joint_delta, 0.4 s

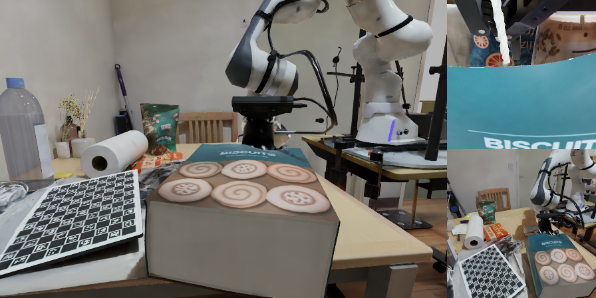R joints 9 41 15 -114 107 145 26, 563 350 52, 26 78 -57, -95 31 0, 77. Camera 694 808 230, -14 -97 -21, -99 14 -1

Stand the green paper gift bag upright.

R445426484417453448510499
